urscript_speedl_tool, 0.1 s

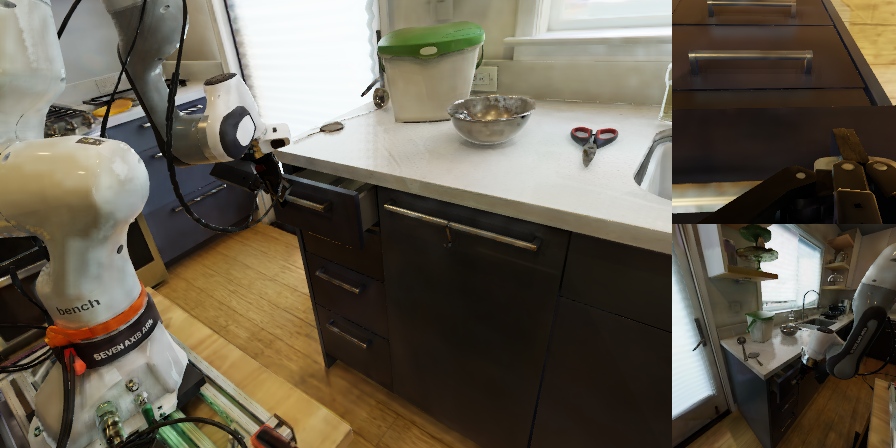R -199 458 917, 14 96 25, -76 -6 64, 0. Camera 374, -7 51 86, 99 13 0

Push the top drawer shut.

speedl(in_tool([-0.127, -0.001, 0.051, -0.05, -0.27, -0.05]), a=5)
rq_move(255)
